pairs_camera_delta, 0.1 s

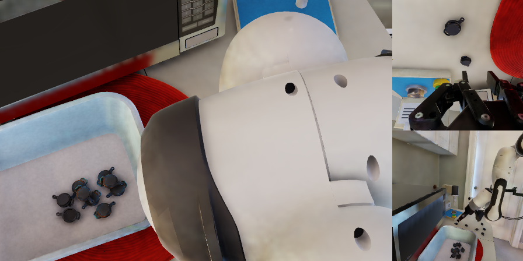R 52 -48 1035, -9 -15 98, -99 14 -7, 37. Camera 954, 0 -47 -88

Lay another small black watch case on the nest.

position x=+4 y=-10 z=+17 rotation rx=+2.5 ry=+0.2 rz=+1.4 grip=+1
